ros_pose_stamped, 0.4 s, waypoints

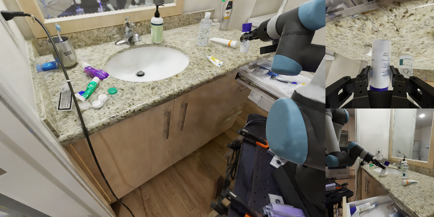R 572 37 117, 84 8 -54, -18 97 -13, 34. Camera -130 425 377, 70 -3 -71, -1 -100 3
pose: {position: {x: 0.5720, y: 0.0374, z: 0.1171}, orientation: {x: -0.111, y: 0.870, z: -0.016, w: 0.481}}
gripper: {position: 0.0341}

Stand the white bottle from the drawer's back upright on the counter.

pose: {position: {x: 0.5749, y: 0.1011, z: 0.0766}, orientation: {x: -0.026, y: 0.770, z: -0.019, w: 0.637}}
gripper: {position: 0.0000}
